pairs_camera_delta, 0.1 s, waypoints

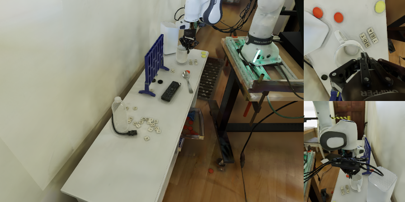R 231 -320 1387, 1 72 70, 83 39 -41, 6. Camera 825, -1 -72 -69

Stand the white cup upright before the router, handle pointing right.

position x=-4 y=+5 z=+6 rotation rx=-0.2 ry=+0.2 rz=+0.0 grip=-6
